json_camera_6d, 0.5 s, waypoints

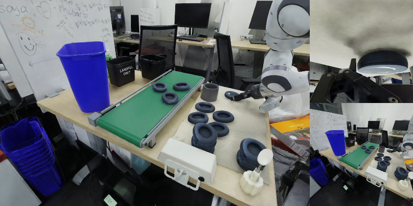R 479 -34 908, -37 17 91, -88 25 -40, 89. Camera 465, 0 -85 -53
{"arm": {"position": [0.479, -0.034, 0.908], "rotation": [0.301, 0.952, -0.058, -0.880, 0.254, -0.402], "gripper": 0.089}}

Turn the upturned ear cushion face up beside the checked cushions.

{"arm": {"position": [0.480, -0.032, 0.913], "rotation": [0.292, 0.955, -0.051, -0.885, 0.250, -0.392], "gripper": 0.089}}
